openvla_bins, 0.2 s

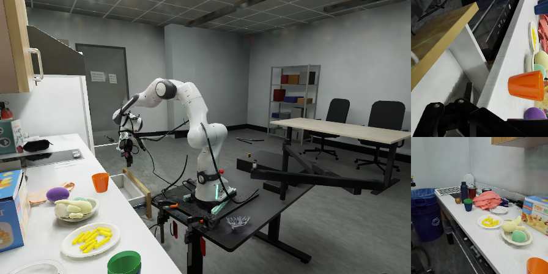R -456 141 1352, 22 64 -73, -14 -72 -67, 88. Camera 707, 0 -98 -22

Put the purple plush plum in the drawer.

119 124 116 134 119 131 255
